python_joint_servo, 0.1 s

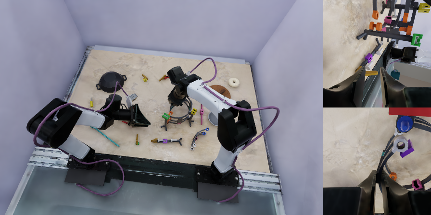R joints 35 104 81 -47 9 62, 326 -68 101, 35 6 -93, -43 -87 -22, 9. L joints -25 90 21 35 48 -57, 208 54 74, 21 -90 -38, -2 -39 92, 26. Camera -118 -37 864, 47 3 -88, 10 -99 2
right.servo_j([0.615, 1.818, 1.409, -0.813, 0.151, 1.077])
right.gripper.move(0.009)
left.servo_j([-0.433, 1.575, 0.365, 0.612, 0.833, -0.990])
left.gripper.move(0.026)

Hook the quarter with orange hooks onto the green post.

right.servo_j([0.636, 1.837, 1.449, -0.867, 0.181, 1.096])
right.gripper.move(0.000)
